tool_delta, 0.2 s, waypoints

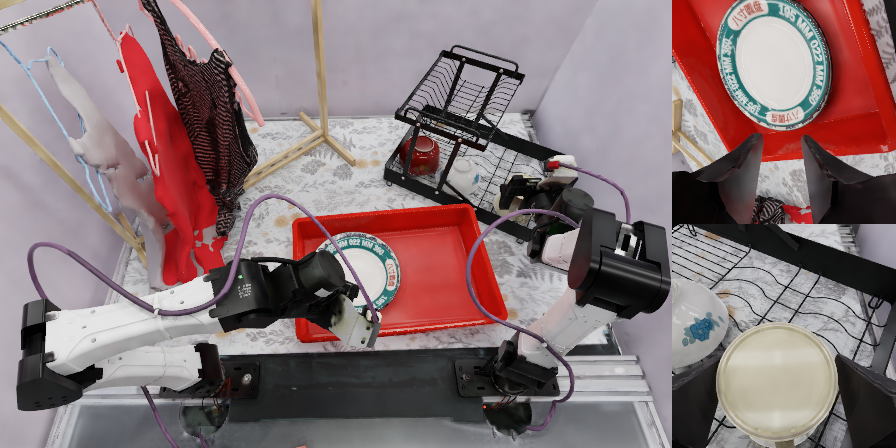R 437 754 555, 1 18 98, 100 0 -1, 88. L -25 673 255, 53 81 27, -35 50 -79, 33. Camera 850, -2 86 52, 100 3 0

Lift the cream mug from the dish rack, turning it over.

R500500500500500500496 L501497501501501499501
